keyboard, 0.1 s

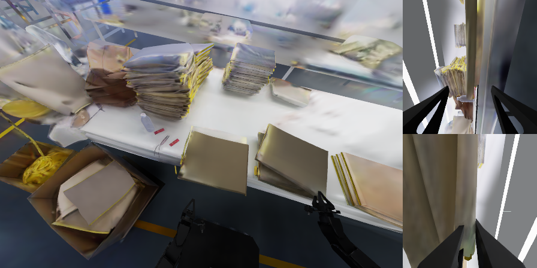R 735 684 38, 14 1 99, 0 -100 1, 16. L 17 764 0, 32 0 95, 1 100 0, 75. Base. Camera 810, 7 86 51, 100 -9 0

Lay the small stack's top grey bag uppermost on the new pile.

R> a11 r5 s6 i1 e1 l1 x16
